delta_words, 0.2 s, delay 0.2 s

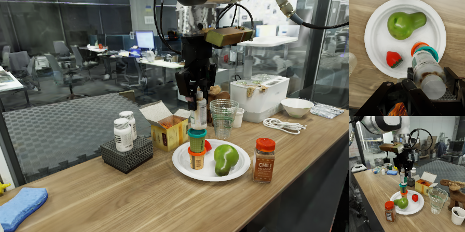R 54 187 548, 3 100 0, -65 2 -76, 43. Camera 376, -1 37 93, 100 4 0

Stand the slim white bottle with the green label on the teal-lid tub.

R left 4 down 4 near 4 tipleft 2 close 40
